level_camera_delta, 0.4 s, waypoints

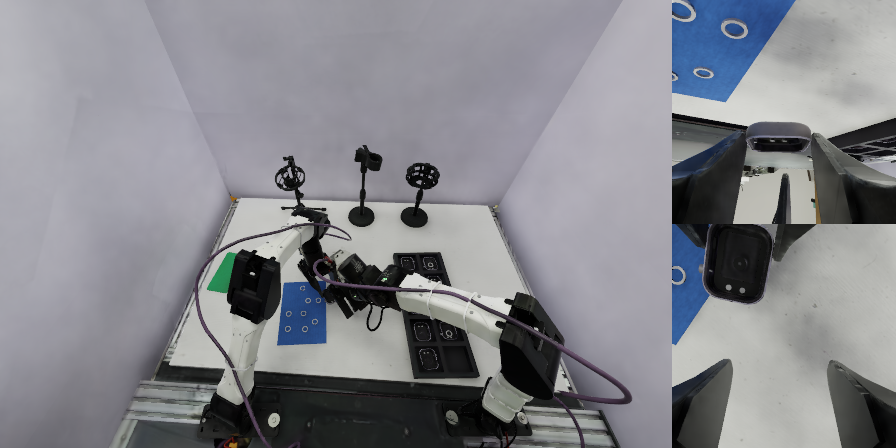R 26 725 348, -35 83 43, 77 -1 64, 63. L -47 754 400, 17 94 -28, 87 0 50, 43. Camera 832, -2 75 66, 100 3 0

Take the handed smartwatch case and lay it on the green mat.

R574488478499500500501 L362520497500574502457
